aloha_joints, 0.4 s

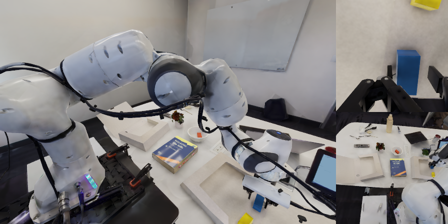R joints -45 69 2 -79 -9 150 -40, 503 -480 27, -2 -7 -100, -4 100 -7, 56. Camera -16 -464 644, 63 64 -44, 70 -71 -2
[-0.783, 1.197, 0.029, -1.377, -0.165, 2.611, -0.691, 0.64]

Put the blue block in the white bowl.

[-0.779, 1.203, 0.023, -1.371, -0.165, 2.624, -0.681, 0.59]
